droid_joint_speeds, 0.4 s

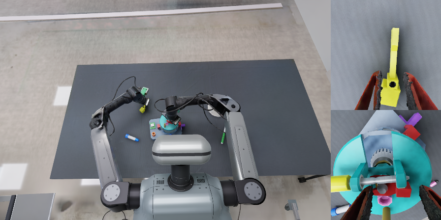R joints 38 174 -80 -5 -90 138, 394 18 173, 0 0 -100, -68 -73 0, 45. L joints -27 154 -106 18 66 -28, 580 201 61, 22 -11 -97, -40 -92 1, 24. Camera 23 44 1189, 40 1 -92, -3 -100 -2

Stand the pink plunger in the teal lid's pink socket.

[0.14, -0.01, 0.02, 0.14, 0.01, 0.01, 0.51, 0.00, 0.00, 0.00, 0.00, 0.00, 0.00, 0.75]
